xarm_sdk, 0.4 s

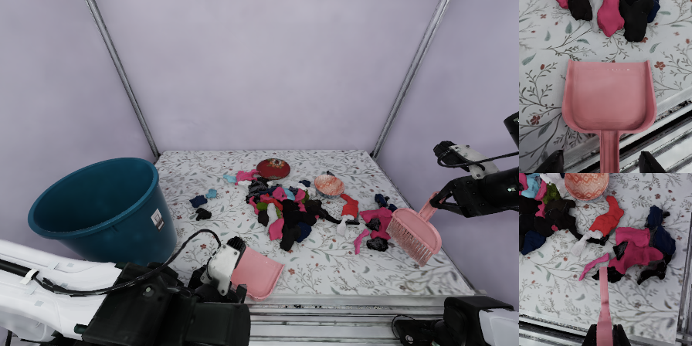R 185 -367 267, 50 14 -86, 22 -97 -4, 8. L 72 78 124, 59 -29 -75, -46 -89 -2, 54. Camera -92 8 579, 77 2 -64, 2 -100 -1
right.set_servo_cartesian([184.5, -366.7, 267.5, -177.5, -31.0, 11.4])
right.set_gripper_position(68)
left.set_servo_cartesian([72.0, 77.9, 123.6, -178.7, -41.4, -28.0])
left.set_gripper_position(479)

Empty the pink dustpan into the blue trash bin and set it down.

right.set_servo_cartesian([173.7, -375.3, 270.9, -179.3, -29.1, 11.9])
right.set_gripper_position(0)
left.set_servo_cartesian([71.9, 77.3, 123.8, -178.8, -41.4, -28.0])
left.set_gripper_position(484)
